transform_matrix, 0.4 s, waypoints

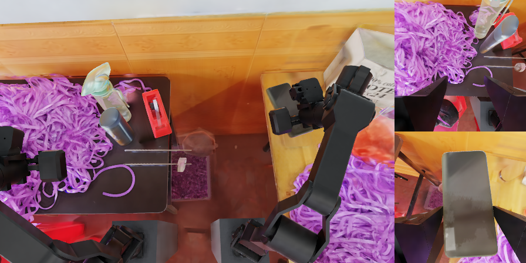R 333 -300 183, 44 13 -89, 25 -97 -2, 72. L 194 328 259, 44 0 -90, 3 -100 1, 56. Camera 42 -37 815, 36 0 -93, -2 -100 -1
right matrix: 0.864 0.250 0.437 0.333 0.216 -0.968 0.128 -0.300 0.455 -0.016 -0.891 0.183; gripper: 0.072
left matrix: 0.896 0.028 0.442 0.194 0.032 -0.999 -0.001 0.328 0.442 0.015 -0.897 0.259; gripper: 0.056

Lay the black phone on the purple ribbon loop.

right matrix: 0.843 0.319 0.433 0.275 0.277 -0.948 0.160 -0.242 0.461 -0.015 -0.887 0.239; gripper: 0.059
left matrix: 0.896 0.029 0.443 0.194 0.032 -0.999 0.000 0.328 0.443 0.014 -0.897 0.259; gripper: 0.057
